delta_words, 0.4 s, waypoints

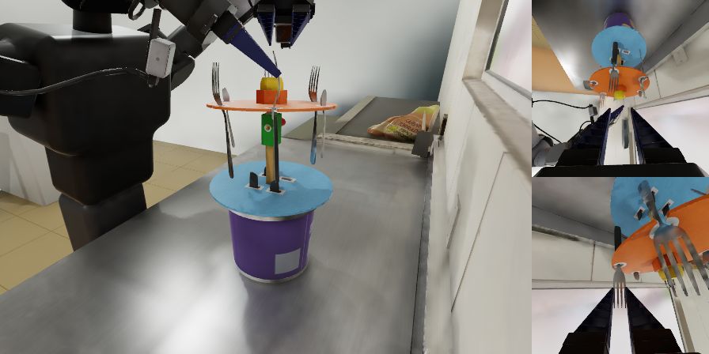R 9 42 436, 71 70 1, -1 0 100, 23. L 29 9 654, -9 71 -70, 99 0 -12, 39. Camera 424, 0 41 91, 100 0 0

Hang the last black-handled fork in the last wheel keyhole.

R left 6 away 3 ccw 3 close 23 L right 0 open 1
